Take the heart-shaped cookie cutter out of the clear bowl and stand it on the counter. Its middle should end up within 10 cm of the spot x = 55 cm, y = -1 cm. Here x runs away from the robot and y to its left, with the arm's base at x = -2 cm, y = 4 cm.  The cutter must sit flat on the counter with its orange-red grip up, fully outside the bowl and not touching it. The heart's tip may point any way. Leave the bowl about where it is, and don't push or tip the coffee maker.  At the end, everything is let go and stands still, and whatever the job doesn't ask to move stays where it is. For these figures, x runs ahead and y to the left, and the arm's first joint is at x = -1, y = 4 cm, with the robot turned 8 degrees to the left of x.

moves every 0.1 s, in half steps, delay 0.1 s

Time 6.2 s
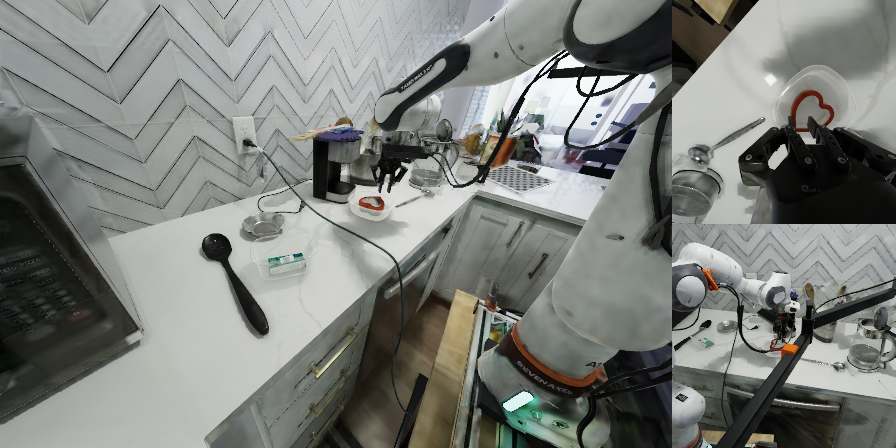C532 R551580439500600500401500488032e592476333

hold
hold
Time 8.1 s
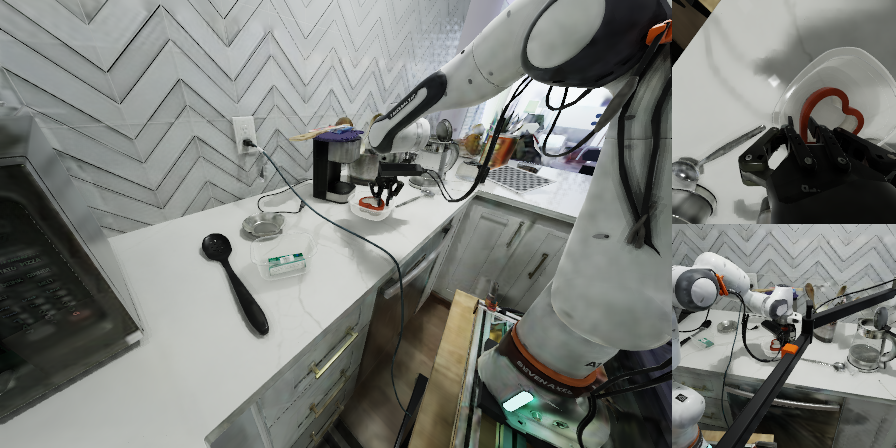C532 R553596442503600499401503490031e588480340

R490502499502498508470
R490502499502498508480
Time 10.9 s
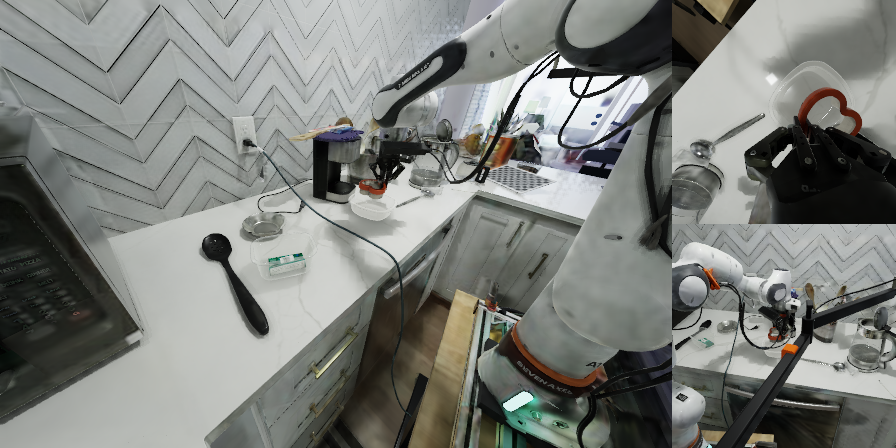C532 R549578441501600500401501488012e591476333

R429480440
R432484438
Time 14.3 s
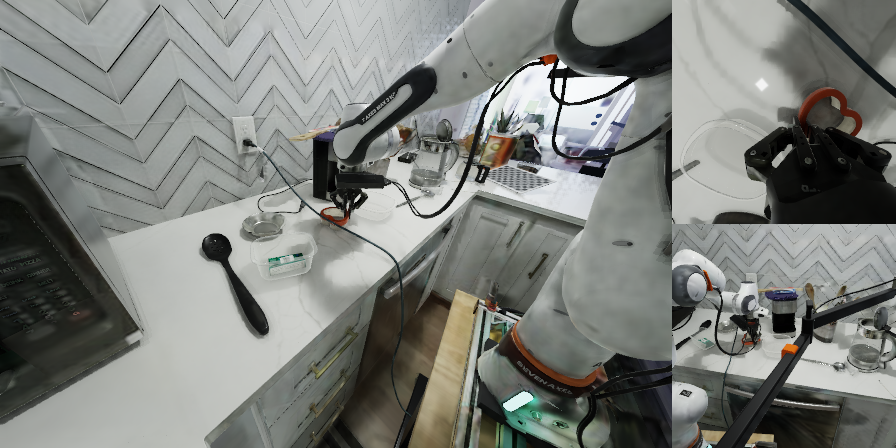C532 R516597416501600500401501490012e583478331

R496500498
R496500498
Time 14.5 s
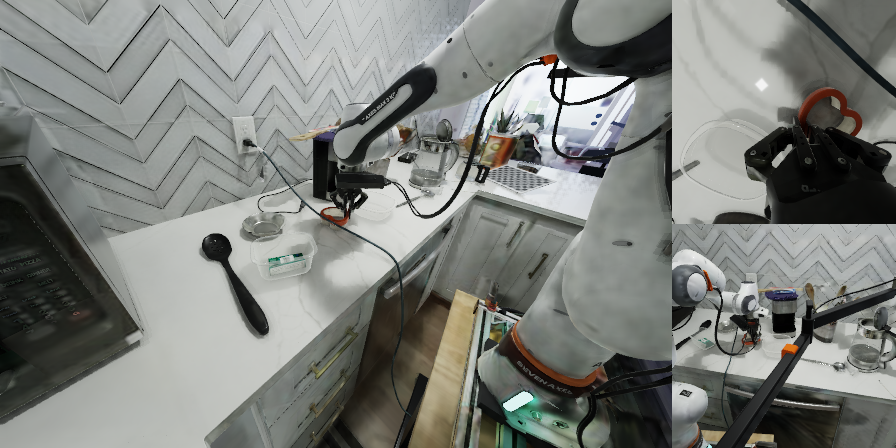C532 R516597416500600500401500490012e583478331

hold
hold
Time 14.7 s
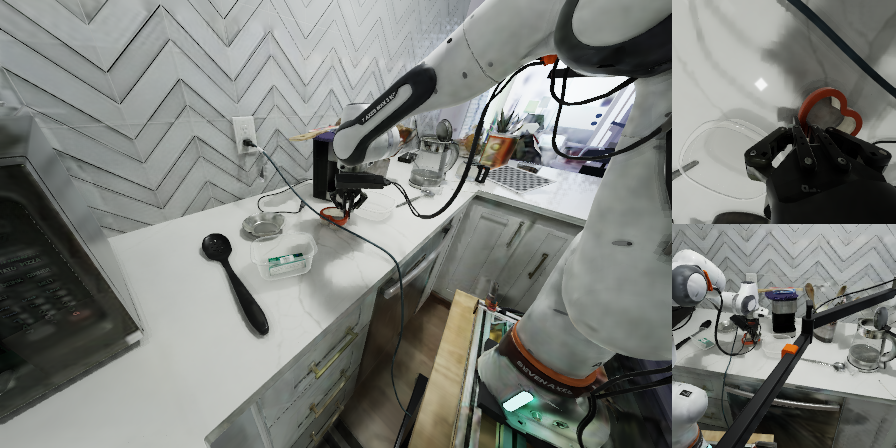C532 R516597416500600501401500490012e583478331

hold
hold
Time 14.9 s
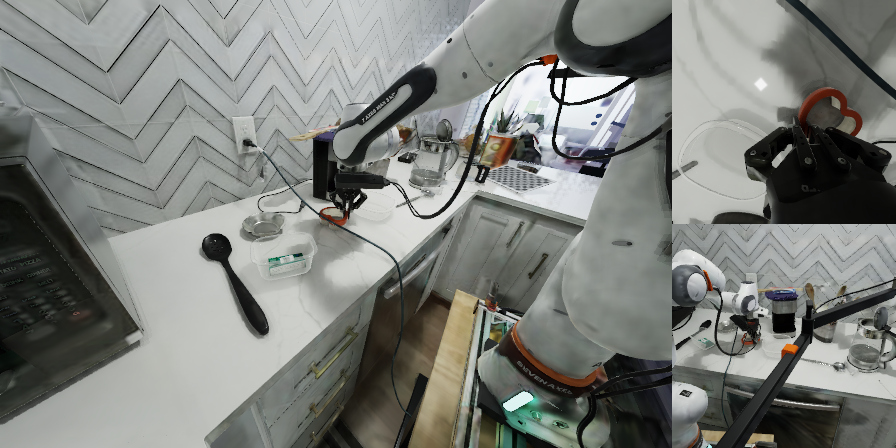C532 R515597416500600501401500490012e583478331

hold
R503498498498498501522
R503496498498498501522
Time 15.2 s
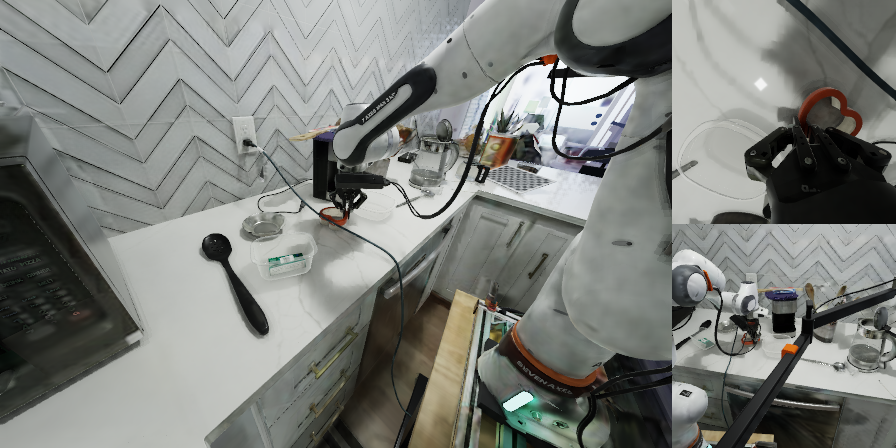C532 R515597416500600501401500489012e583478331

R503496498499500498522
R503494501499500498513
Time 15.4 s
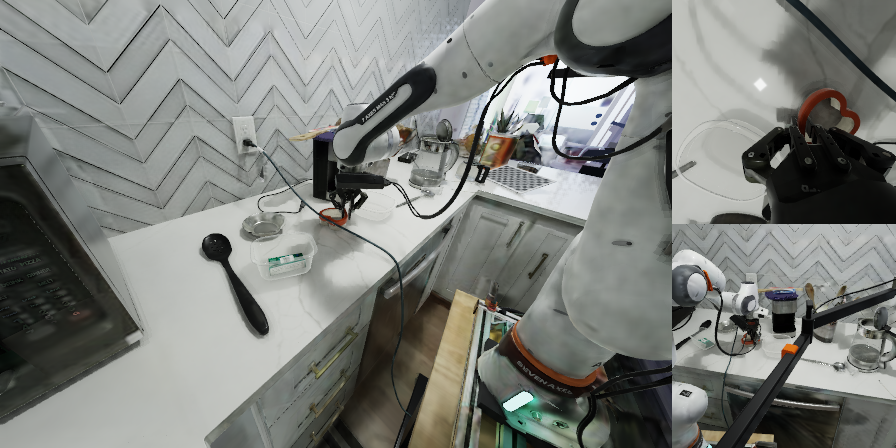C532 R515597415499600500401499489025e583478331

R503476501
R503458501
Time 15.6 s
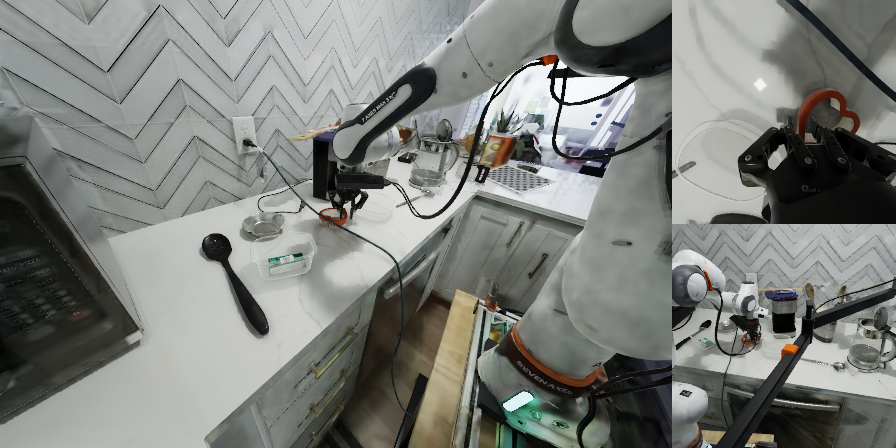C532 R515597415499600500401499488034e583478331

R503420501
R504386500
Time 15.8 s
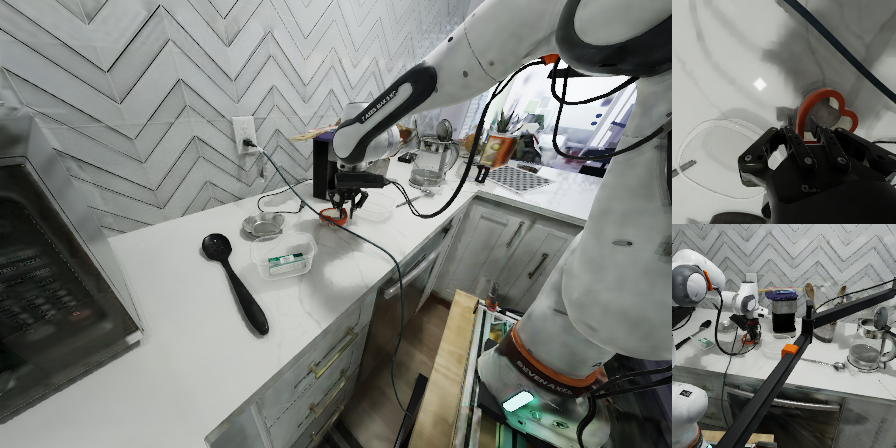C532 R515596415499600500401499488034e583478331

R507356500
R509340499
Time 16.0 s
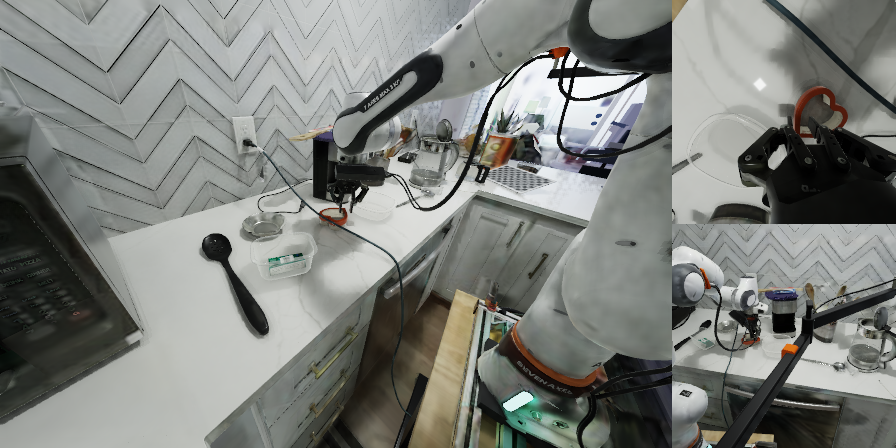C532 R515589415499600500401499488034e585477329

R512380500
R513426502
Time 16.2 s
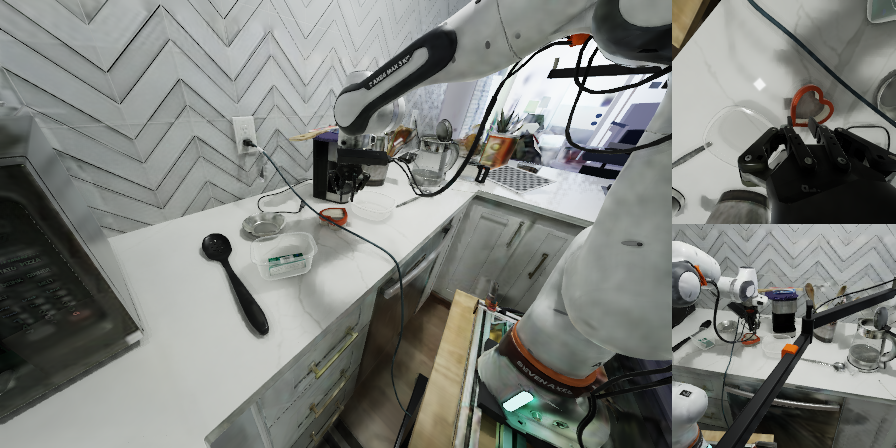C532 R514578415498600500401498488034e588475326

R514470503
R512494504500502493500
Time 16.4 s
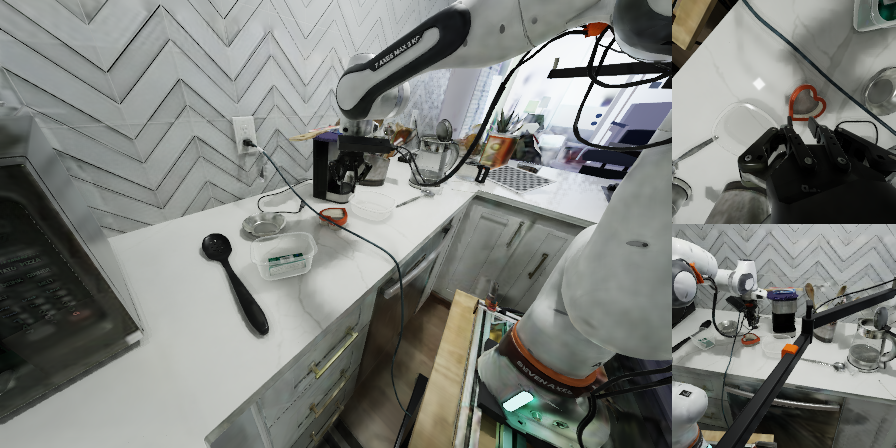C532 R514572415497600500401497488034e590474324

R513498506500502493500
R511498507500502493500
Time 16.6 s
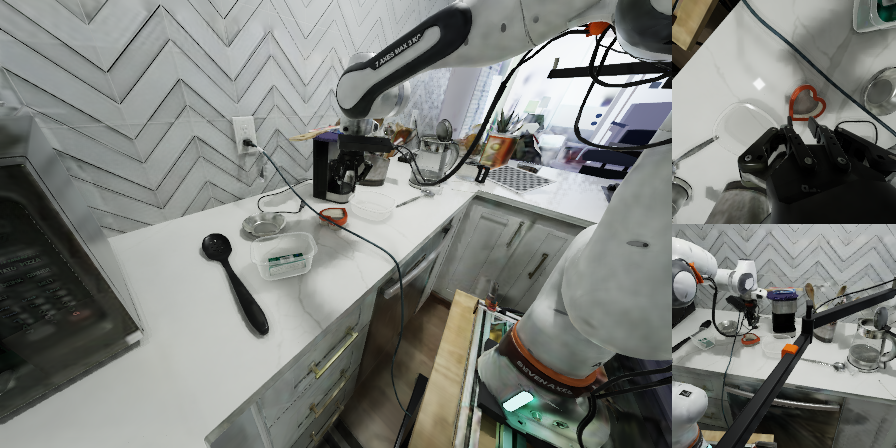C532 R514571415497600500401497488034e590474324

R510496508
R507496508
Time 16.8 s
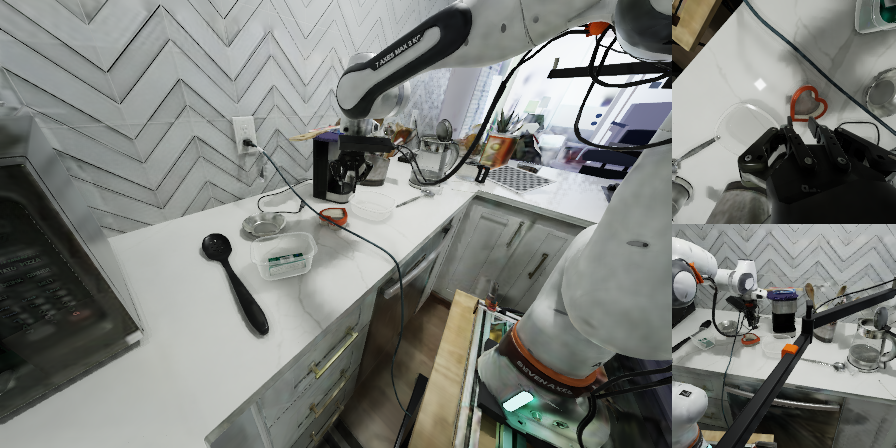C532 R515572415499600500401499488034e590474324

R501496506
R500498504
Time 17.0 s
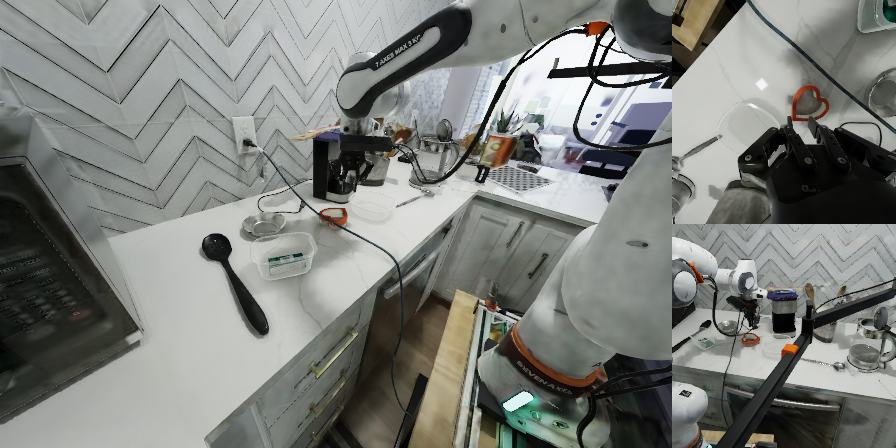C532 R516571415500600500401500488034e590474324

hold
hold
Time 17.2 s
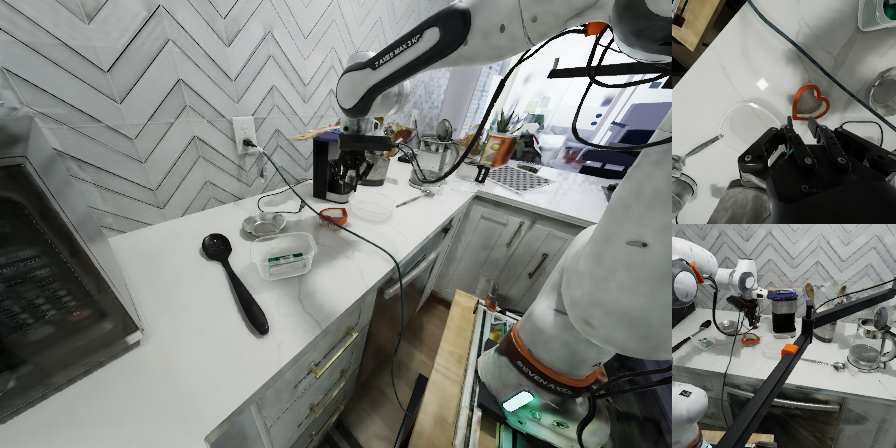C532 R516571415500600500401500488034e590474325

hold
hold
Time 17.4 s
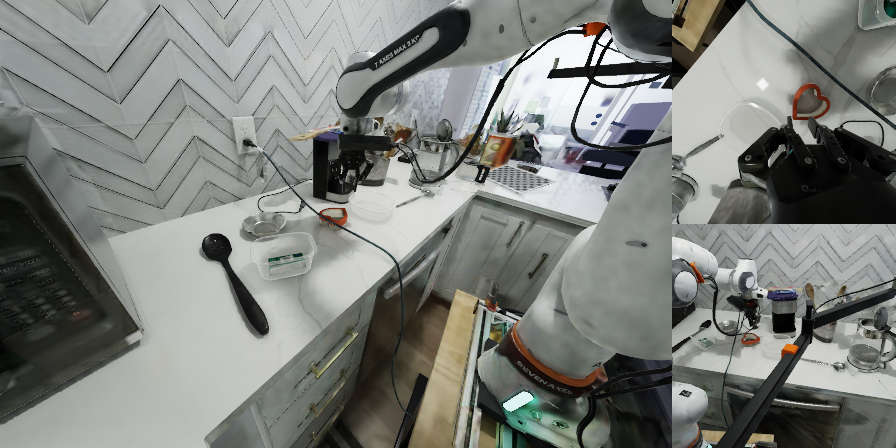C532 R516571416500600500401500489034e589474325

hold
hold
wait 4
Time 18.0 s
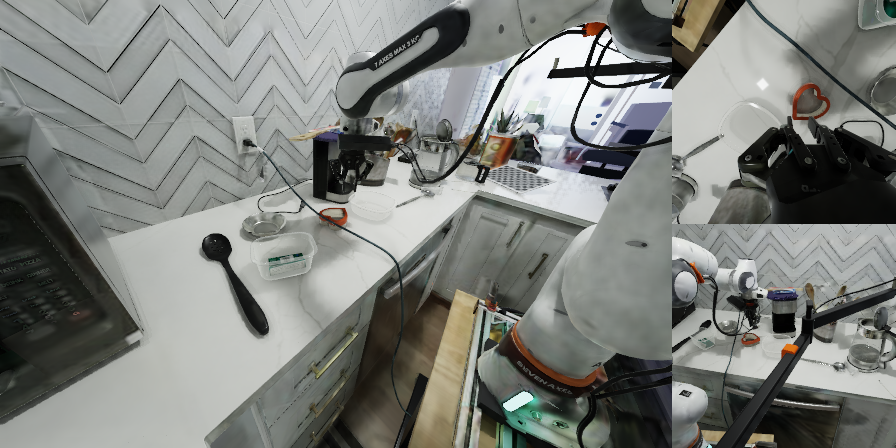C532 R516571416500600500401500489034e589474325

hold
hold
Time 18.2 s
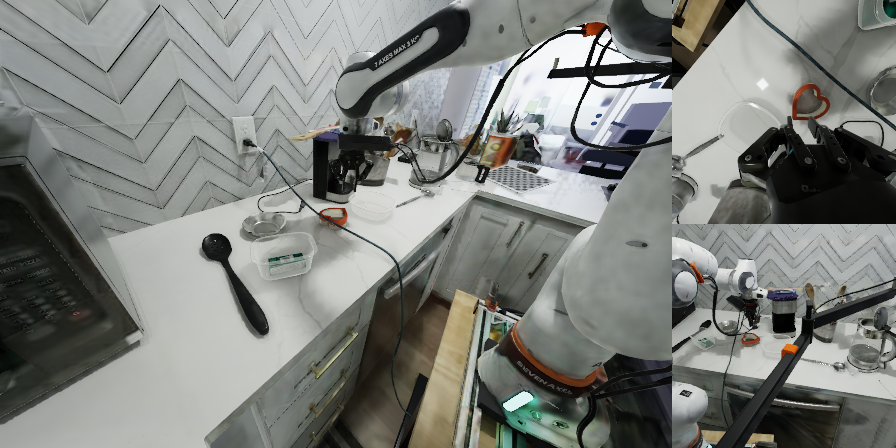C532 R516571416500600500401500489034e589474325

hold
hold
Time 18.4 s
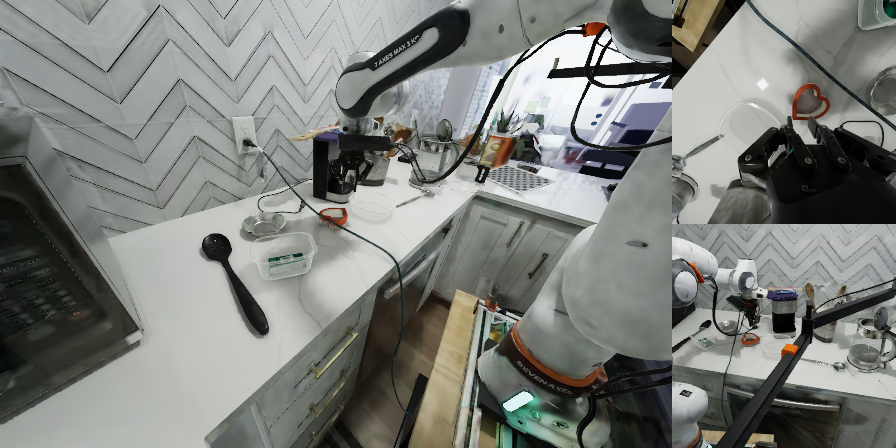C532 R516571416500600500401500489034e589474325

hold
hold
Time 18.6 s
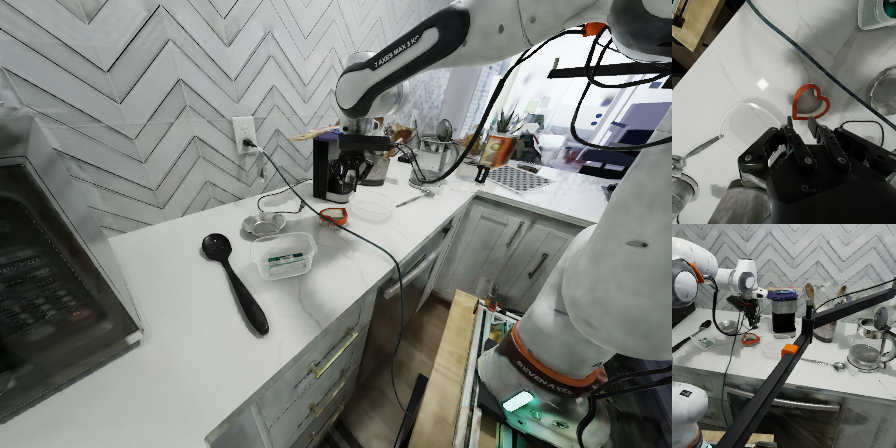C532 R516571416500600500401500489034e589474325

done
